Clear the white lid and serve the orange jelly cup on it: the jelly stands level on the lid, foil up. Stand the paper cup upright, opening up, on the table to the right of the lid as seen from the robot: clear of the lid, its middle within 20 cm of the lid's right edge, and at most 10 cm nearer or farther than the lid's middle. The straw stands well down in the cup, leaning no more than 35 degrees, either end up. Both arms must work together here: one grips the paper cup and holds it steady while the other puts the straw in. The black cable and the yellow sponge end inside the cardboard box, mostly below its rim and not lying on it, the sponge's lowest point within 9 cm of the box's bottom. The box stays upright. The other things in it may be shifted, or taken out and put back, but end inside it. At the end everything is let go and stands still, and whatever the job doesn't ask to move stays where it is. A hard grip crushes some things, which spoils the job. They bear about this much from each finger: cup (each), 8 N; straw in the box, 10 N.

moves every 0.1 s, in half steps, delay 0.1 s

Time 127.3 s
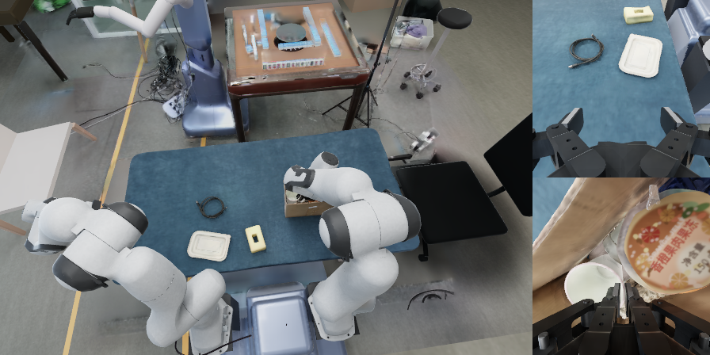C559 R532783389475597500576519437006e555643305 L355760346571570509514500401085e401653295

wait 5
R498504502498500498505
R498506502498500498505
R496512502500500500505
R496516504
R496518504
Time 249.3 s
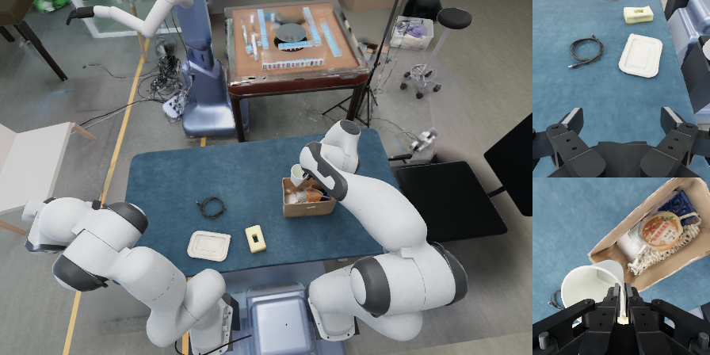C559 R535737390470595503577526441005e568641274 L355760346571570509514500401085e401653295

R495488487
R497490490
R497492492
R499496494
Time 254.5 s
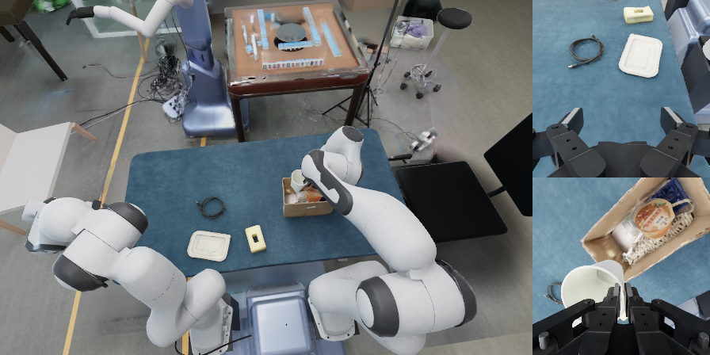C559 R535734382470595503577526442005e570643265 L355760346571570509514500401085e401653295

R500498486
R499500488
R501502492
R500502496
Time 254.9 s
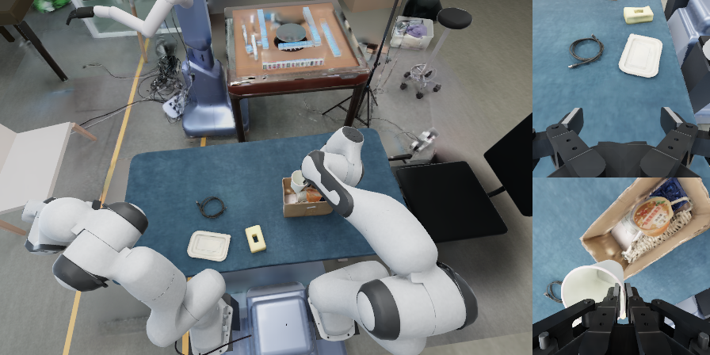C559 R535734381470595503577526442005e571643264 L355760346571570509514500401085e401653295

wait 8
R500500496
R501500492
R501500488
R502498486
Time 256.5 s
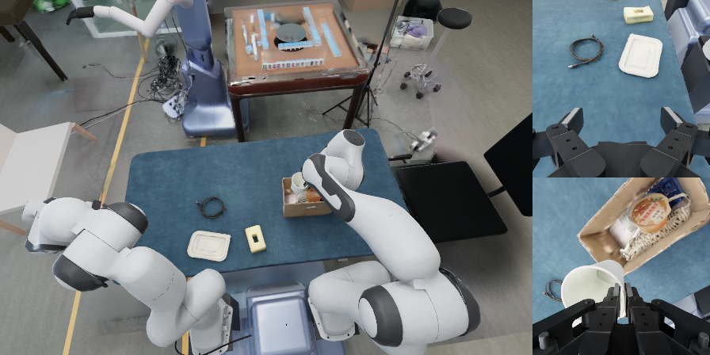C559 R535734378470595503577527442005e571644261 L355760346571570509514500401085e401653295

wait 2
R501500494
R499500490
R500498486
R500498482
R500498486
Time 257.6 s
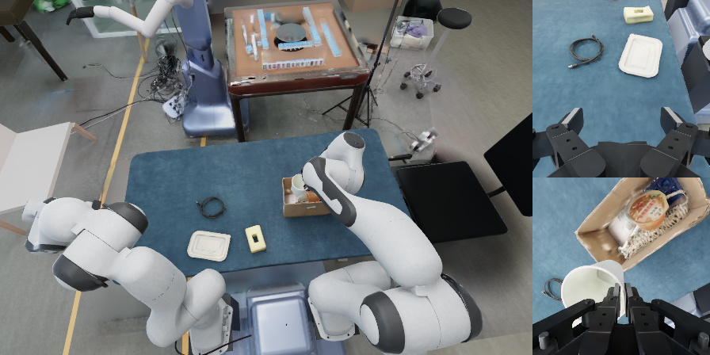C559 R535734376470595504577527442005e572645259 L355760346571570510514500401085e401653295

hold
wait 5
R500500496
R501500490
R502500484
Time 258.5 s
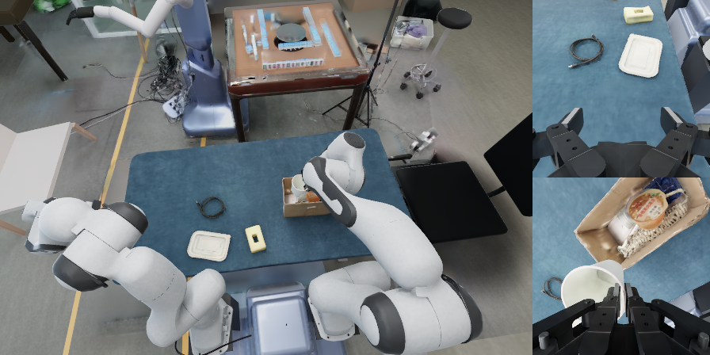C559 R535734376470595503577526442005e572645258 L355760346571570510514500401085e401653295

R500500480
R500500482
R499500488
R501502492
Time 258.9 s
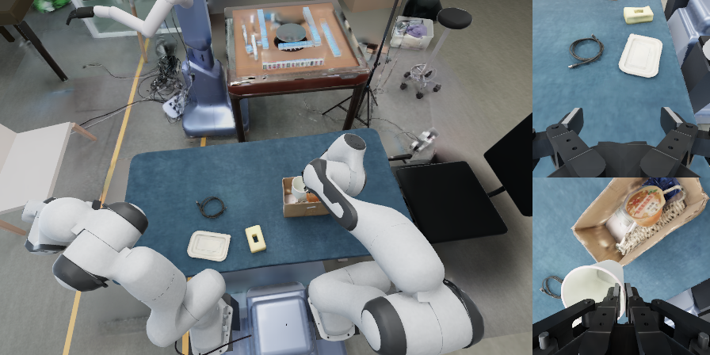C559 R535734373470595503577526442005e572646256 L355760346571570510514500401085e401653295

R500502496
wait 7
R499500494
R498500486
R495500473
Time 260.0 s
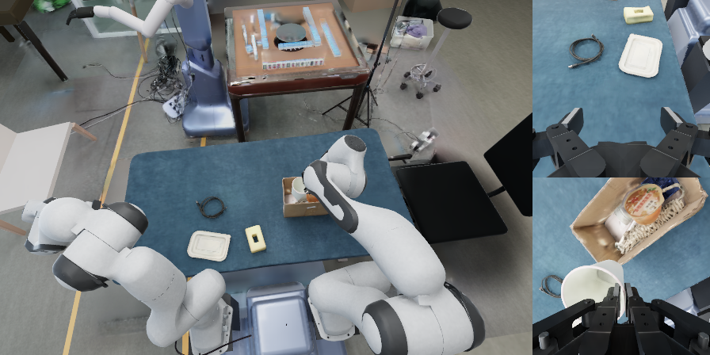C559 R535734372470595503577526442005e573646254 L355760346571570510514500401085e401653295

R494500463
R493498455
R494498449
R490500448502498500494
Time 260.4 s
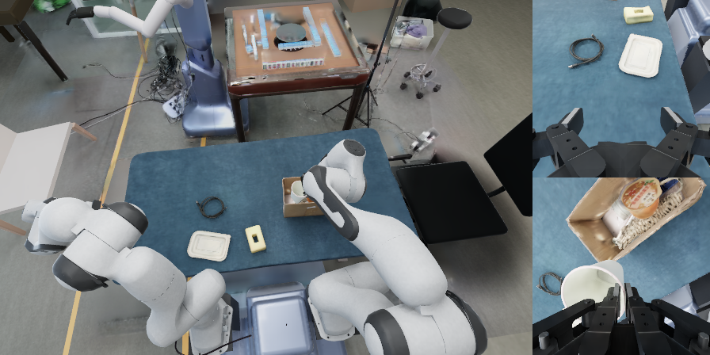C559 R534734367470595503577526442005e574649250 L355760346571570510514500401085e401653295

R486502448502498498514
R476510451
R467516454502496498500
R456524463502494498491
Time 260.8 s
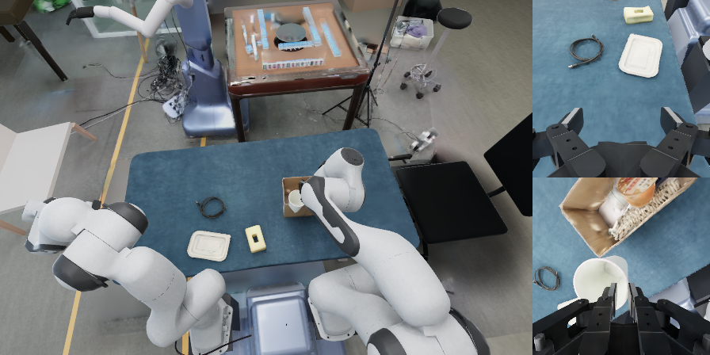C559 R532736360472596504578525443019e575652243 L355760346571570510514500401085e401653295

R445530473502494498486
R434534482502494500487
R425536489502494500500
R420538493500492502500
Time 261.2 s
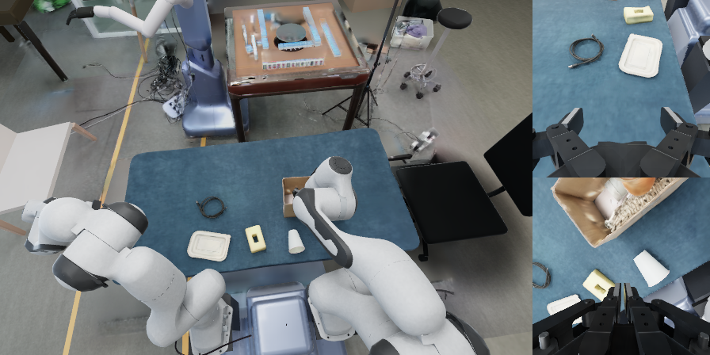C559 R526740356476597504581522446005e575653242 L355760346571570510514500401085e401653295

R416538496500492504500
R413542500498494504495
R413546504496494504514
R411548508496494502500
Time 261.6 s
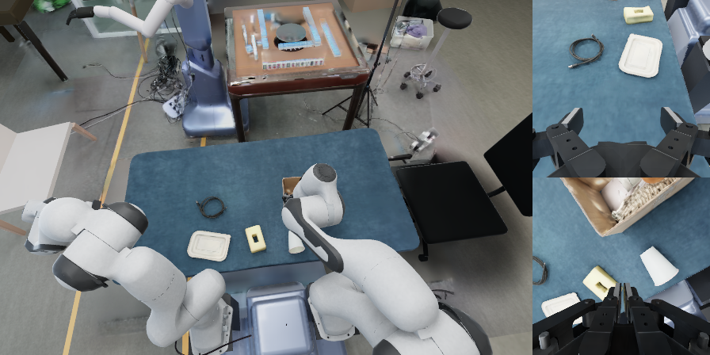C559 R517745354479598505584521450002e576651245 L355760346571570510514500401085e401653295

R408550509496492502500
R406550513494492501492
R401548517494492501486
R399546522494492501487
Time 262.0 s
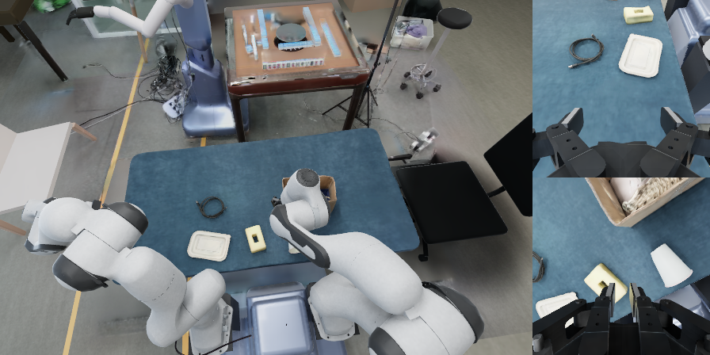C559 R508752354481598506587519454005e572647254 L355760346571570510514500401085e401653295

R396546528494492501500
R394548528494492501500
R394552530494494499500
R396554528494494499495
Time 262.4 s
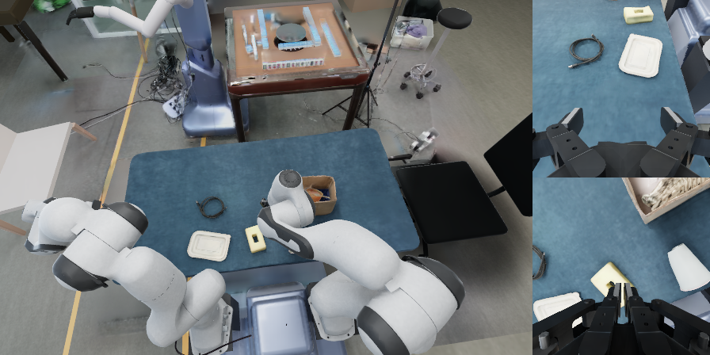C559 R497757357484599505589517458005e566643265 L355760346571570510514500401085e401653295

R398556526494494499514
R404556525494494499500
R411556524494494499500
R417556523496496500491
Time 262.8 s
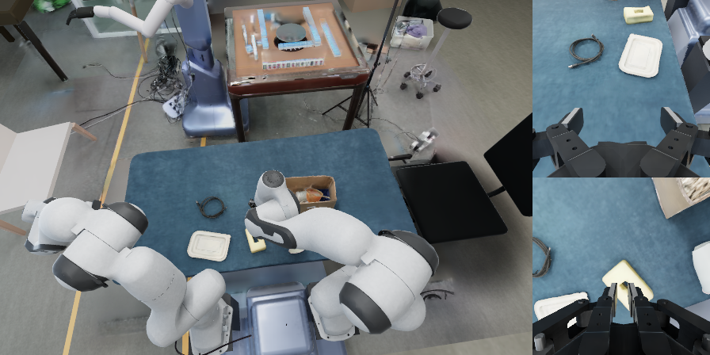C559 R486763359485599504591515461019e558641277 L355760346571570510514500401085e401653295

R421556521496496500486
R427558518498498500487
R432554514
R444546512
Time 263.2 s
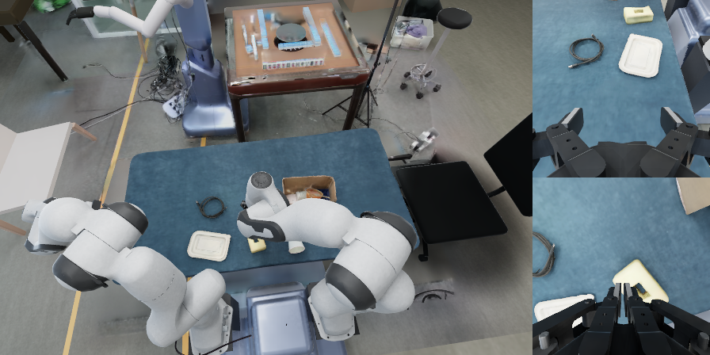C559 R479769360486599504592514463005e552641287 L355760346571570510514500401085e401653295

R450540510
R454536511
R458532511
R459530509
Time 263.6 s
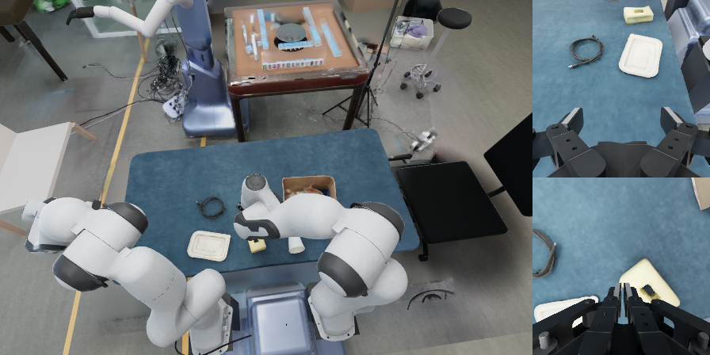C559 R475773361487599503592514463005e548641292 L355760346571570510514500401085e401653295

R465528508
R465528508
R465528508
R463528508
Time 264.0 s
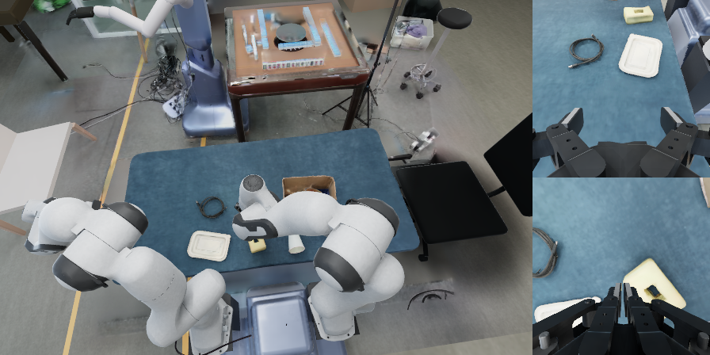C559 R473775361487599503592514463005e547642294 L355760346571570510514500401085e401653295

R465528508
R469524508
R473522507
R475518507
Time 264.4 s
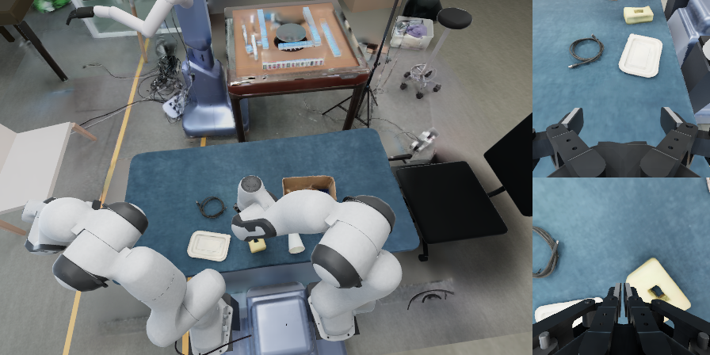C559 R472776361487599503592514463005e546642296 L355760346571570510514500401085e401653295

R477516507
R477516507
R479516506
R485514504
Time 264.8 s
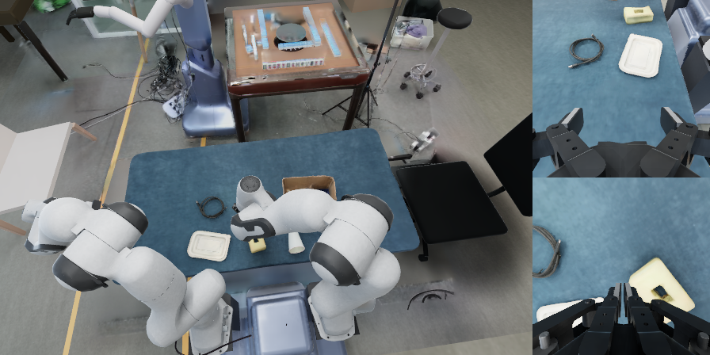C559 R470777361486599503592514463005e545643298 L355760346571570510514500401085e401653295

R493510505
R499502506
R504496504
R506494501
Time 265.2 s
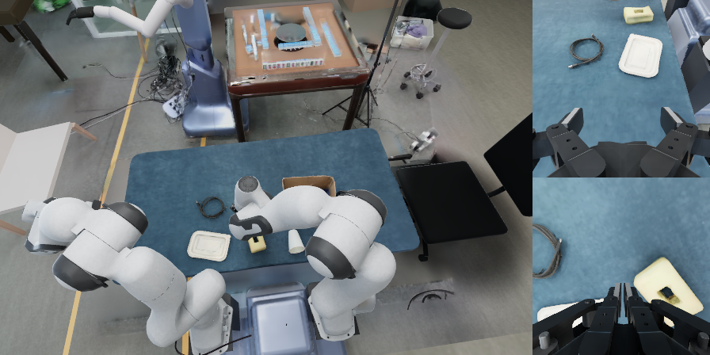C559 R468779362486599502591514462005e543644300 L355760346571570510514500401085e401653295

R504494498
R504494496
R504494496
R504494496
R506494497
R506494497
R506496497
